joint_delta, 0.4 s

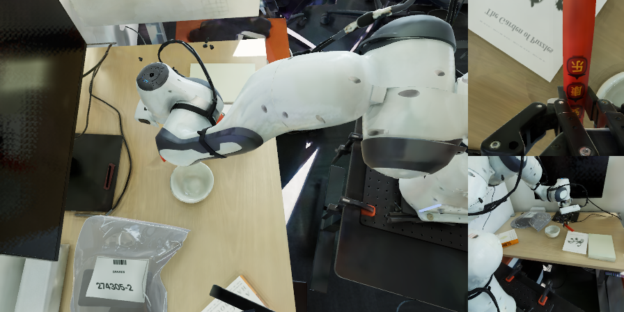R joints 25 50 -25 -88 22 132 -56, 691 36 101, -3 -5 -100, -73 68 -1, 24. Camera 451 376 950, 10 -37 -93, -97 -25 0

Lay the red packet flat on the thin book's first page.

R457500496485535520494476
